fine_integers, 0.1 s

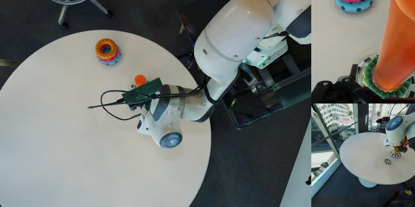R 510 -24 75, 0 -71 -71, -100 0 1, 81. Camera 568 238 1066, -8 -18 -98, -91 41 0
50984,-2444,7487,17628,-17518,7272,8104

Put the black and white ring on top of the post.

50838,-2488,7573,17682,-17588,7244,8052
